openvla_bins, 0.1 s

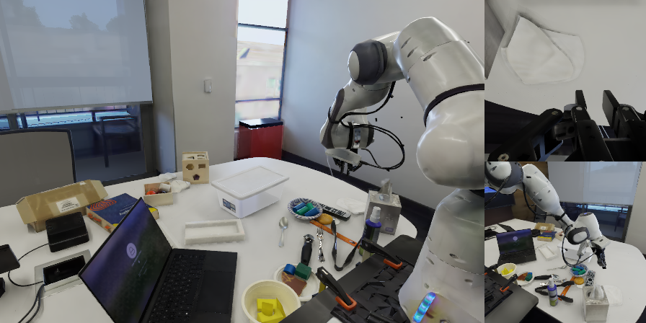R 462 48 1263, 11 76 65, -76 -35 54, 24. Camera 662, 4 -93 -36

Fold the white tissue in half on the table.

130 137 136 129 132 130 70
